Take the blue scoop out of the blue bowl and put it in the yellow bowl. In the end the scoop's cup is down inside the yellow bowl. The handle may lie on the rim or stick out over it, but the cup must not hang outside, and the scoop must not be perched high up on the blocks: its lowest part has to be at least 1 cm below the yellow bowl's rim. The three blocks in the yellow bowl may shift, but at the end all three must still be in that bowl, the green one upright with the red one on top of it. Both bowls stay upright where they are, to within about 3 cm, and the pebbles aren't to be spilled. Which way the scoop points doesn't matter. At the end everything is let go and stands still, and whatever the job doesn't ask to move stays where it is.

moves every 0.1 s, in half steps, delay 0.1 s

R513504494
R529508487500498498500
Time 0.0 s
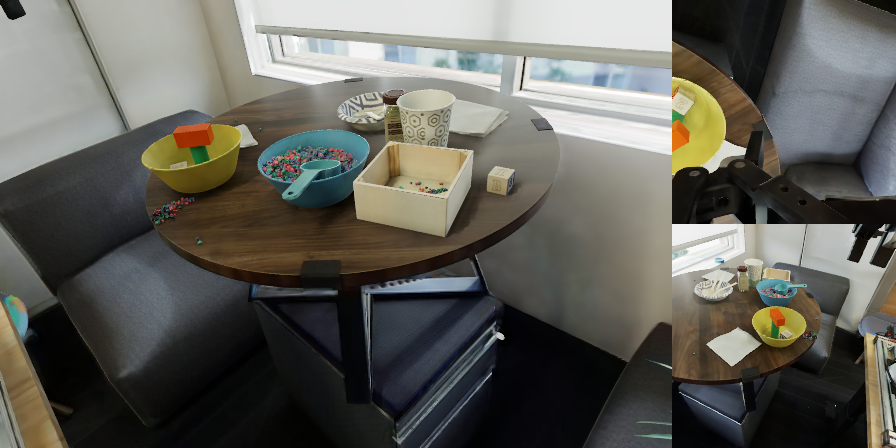C536 R383512411485596524415475547089e338456288

R569520471501496496500
R605532455500494492500
R638546441500492488500
R657554435501492484500
R662558432502490482500
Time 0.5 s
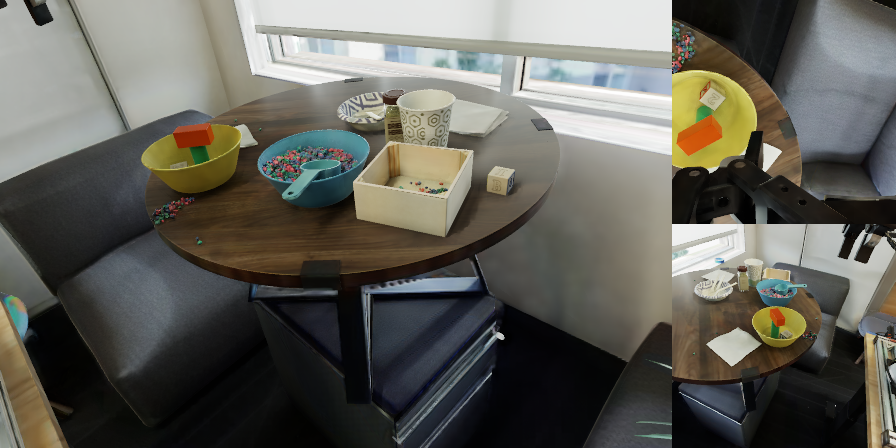C536 R397515405487596524414477545089e339455288

R662558432500488480500
R662558432500486480500
R662560434500486478500
R662562434500486478500
R660564432500486480500
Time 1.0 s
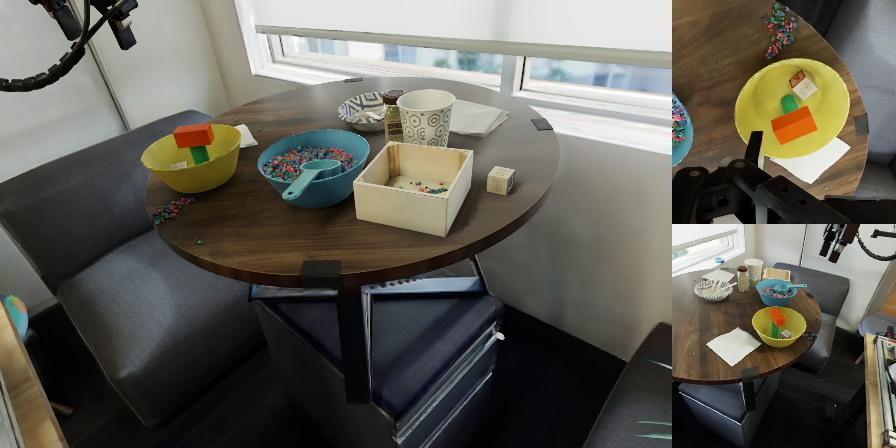C536 R427525393496597525409486540089e343453292

R660566432500486480500
R660566434500486480500
R662568434500488482500
R662568434499488484500
R657570439498490487500
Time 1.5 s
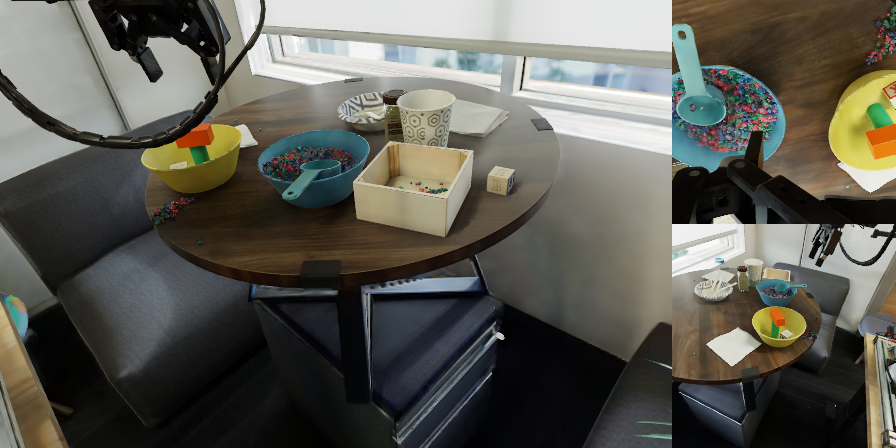C536 R455538380505596527406495534089e353450299

R650570444498494491500
R619558464499496496500
R591544481
R559524499
R535508509
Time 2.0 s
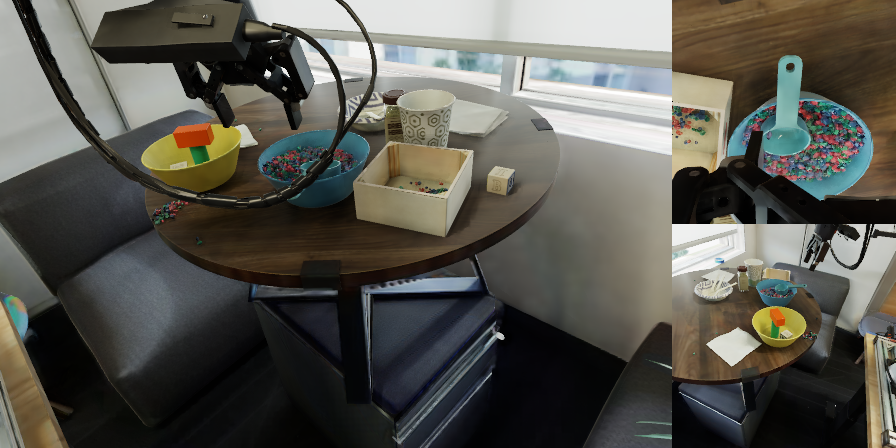C536 R476550369507596525405499532089e365448309

R520496510
R515492509
R511492506503498496500
R509492506
R507494505
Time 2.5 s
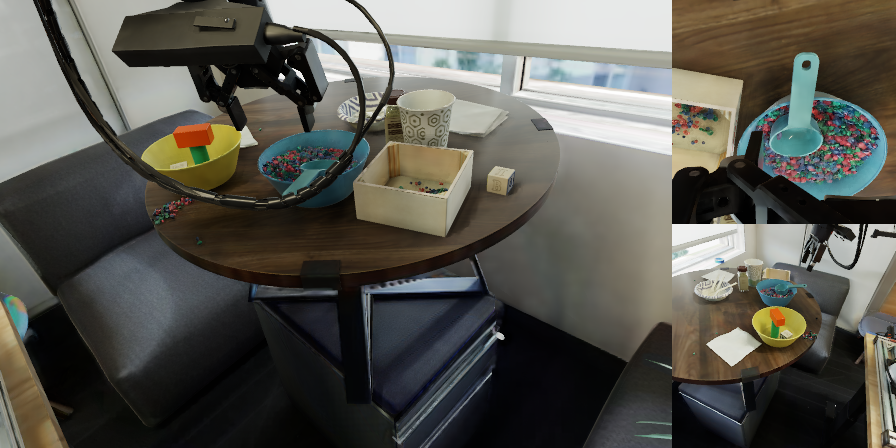C536 R479550370508597525405500532088e368448312

R505498505
hold
hold
hold
hold
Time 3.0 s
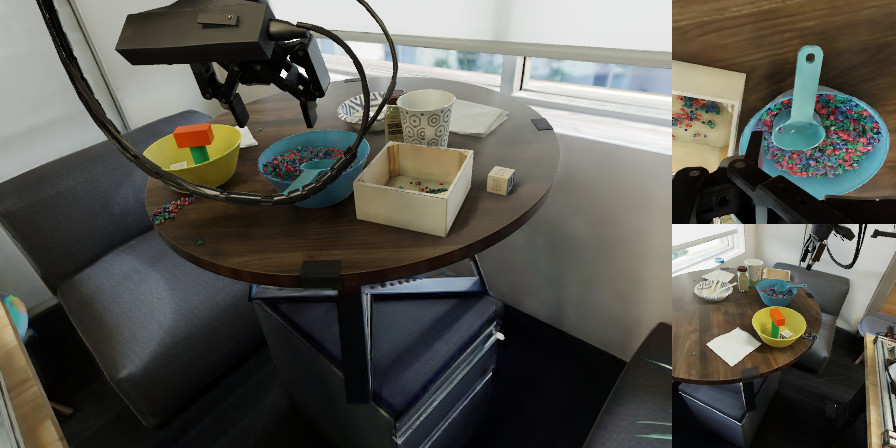C536 R479550371509596526405500531088e369448312

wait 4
R501512494500500500490
R502526488500500500490
R503558482500504500468
R502586480500510500477
R497596483500508500465
R492596488500506500475
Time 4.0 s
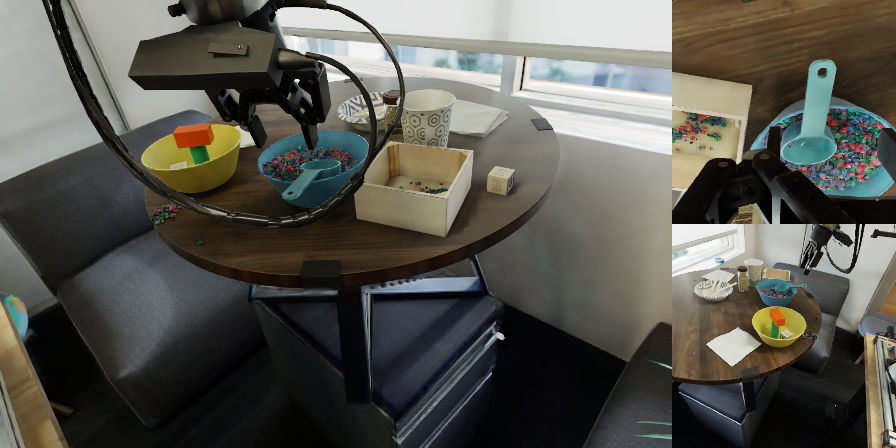C536 R481557369510596526406500534063e371448315

R491576494500502500482
R493560496500502500492
R492542498500500500493
R492532498500500500495
R490520498500500500495
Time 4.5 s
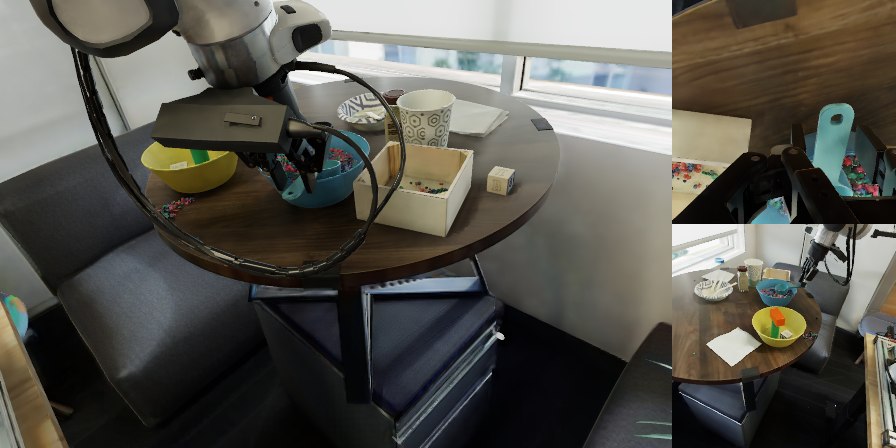C536 R481569368510596525407500536038e376449321

R490512498
R488506498
R488504498
R488504498
R488504498
R488502500
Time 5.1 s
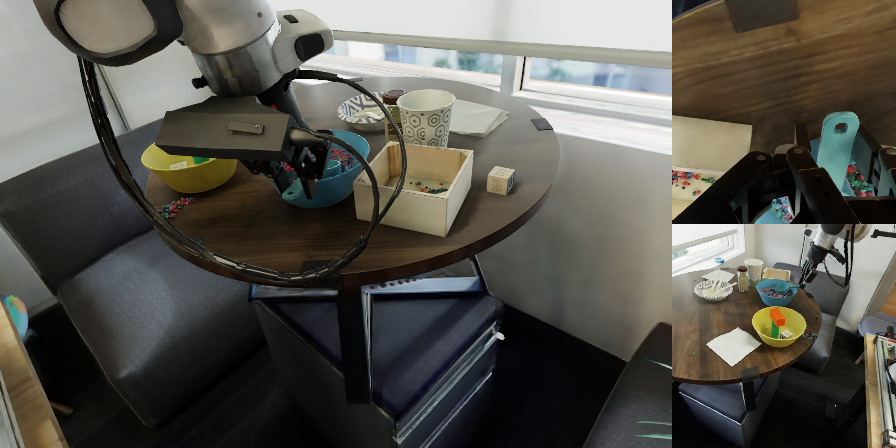C536 R482571368510596524407500536035e377450322

R490500500
R492496500
R494494501
R496492501
R496494501
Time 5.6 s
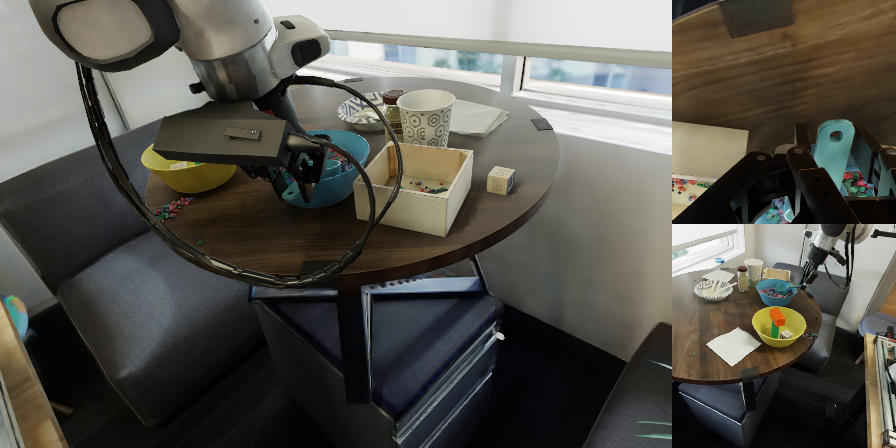C536 R481572367510596524407500536035e377450322

R498496502
hold
hold
hold
hold
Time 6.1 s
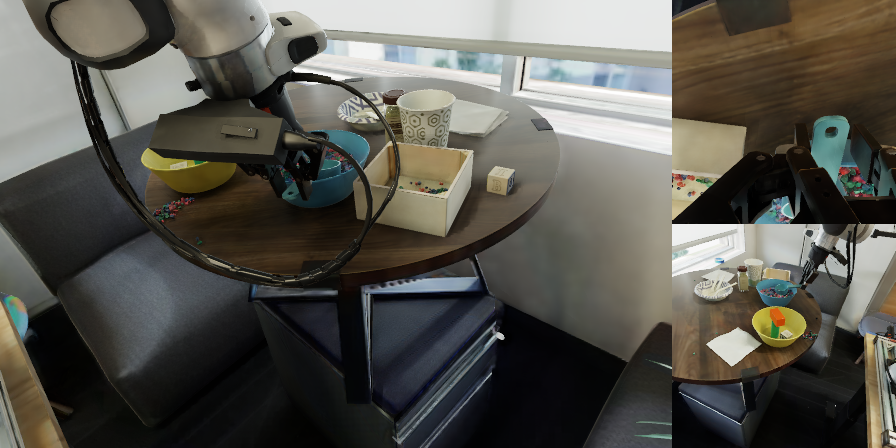C536 R480571368510596525407500536035e376449321

R500500500500500500465
R500500500500500500465
R500500500500500500467
R500500500500500500477
R500500500500500500478
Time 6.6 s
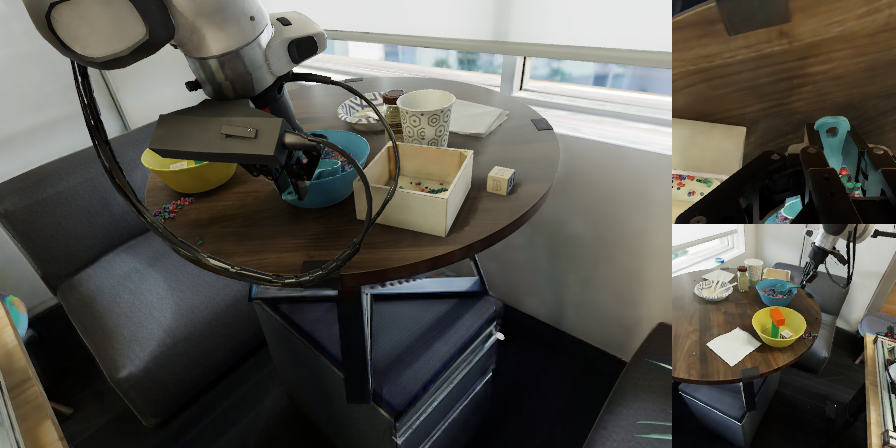C536 R480571368510596525407500536021e376449321

R500500500500500500478
R500500500500500500478
R500500500
hold
R500500500
hold
R500488500
R500474500
R496440501498498502490
R489410502496496501490
R464384507489490506490
R442368513484486509490
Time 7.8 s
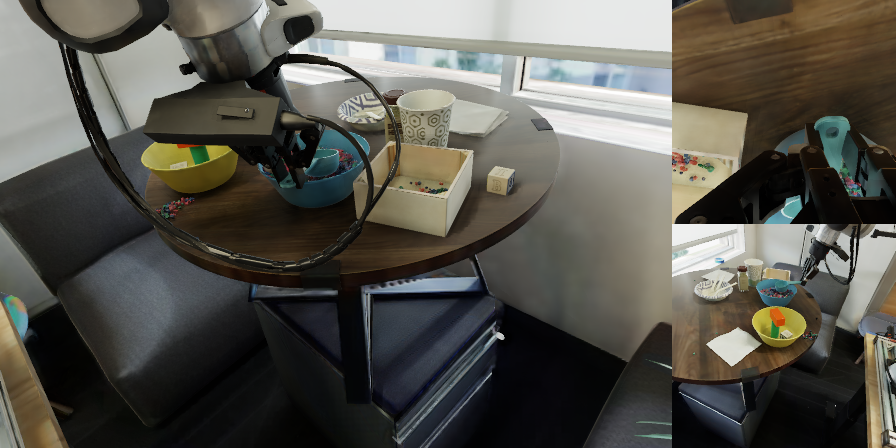C536 R480565369510596525406501533021e373449317

R411378519476480509490
R390394521469476510490
R375422524464474507490
R369444523460472506490
R367464525461474502490
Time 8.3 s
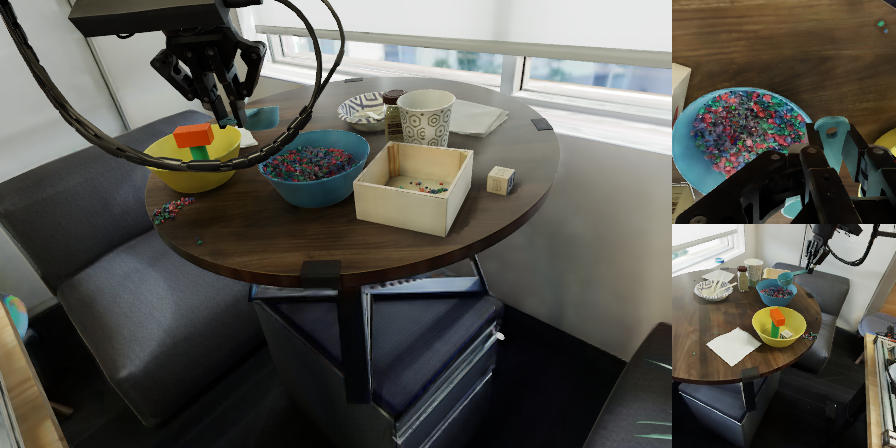C536 R462546376502599515401499515021e361448307

R364478526461478501490
R367490523467484500490
R374496518474490497490
R403500505482498497490
R432500495487504495490
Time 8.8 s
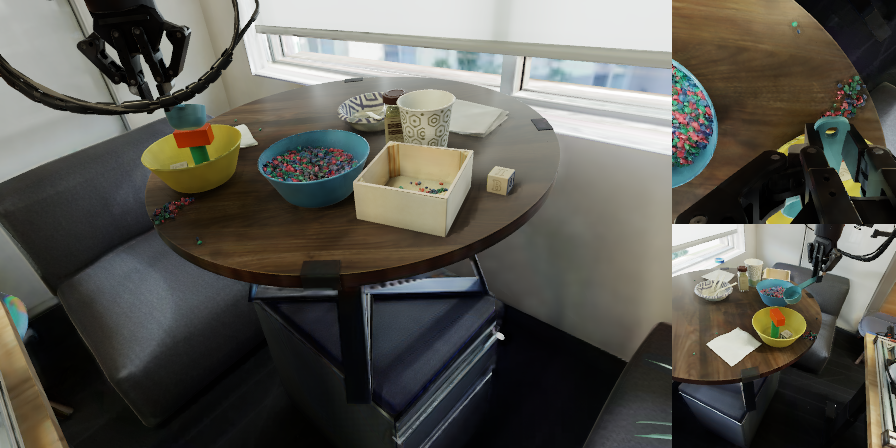C536 R436543386498600499400498498021e355449303

R465498483489506496490
R486496479491508496490
R498496477491508496490
R502496480491508496490
R502496480491508496490
